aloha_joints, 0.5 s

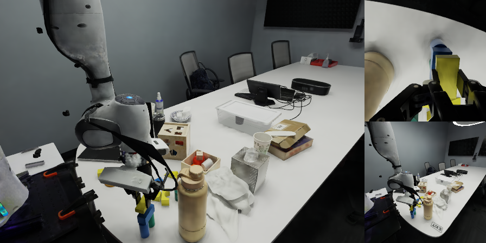R joints -25 24 -3 -155 8 180 -70, 331 -187 128, 0 0 -100, -55 84 0, 29. Camera 118 -644 648, 57 69 -44, 77 -64 -1
[-0.435, 0.420, -0.049, -2.701, 0.136, 3.140, -1.222, 0.33]

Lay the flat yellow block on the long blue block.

[-0.454, 0.453, -0.032, -2.678, 0.156, 3.149, -1.191, 0.00]
